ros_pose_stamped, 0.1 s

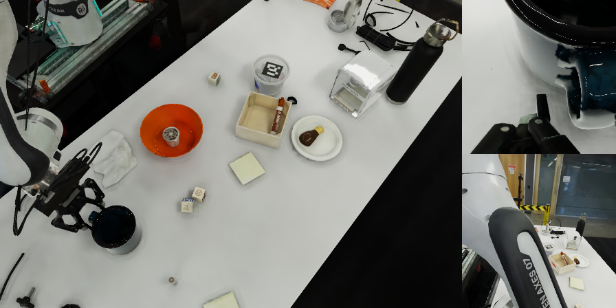R 465 -420 25, 61 6 -79, 9 -100 -1, 50. Camera 886 -445 903, -26 38 -89, 82 57 1
pose: {position: {x: 0.4648, y: -0.4198, z: 0.0253}, orientation: {x: -0.946, y: -0.043, z: -0.321, w: 0.017}}
gripper: {position: 0.0501}

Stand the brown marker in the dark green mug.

pose: {position: {x: 0.4674, y: -0.4202, z: 0.0333}, orientation: {x: -0.945, y: -0.046, z: -0.322, w: 0.017}}
gripper: {position: 0.0504}
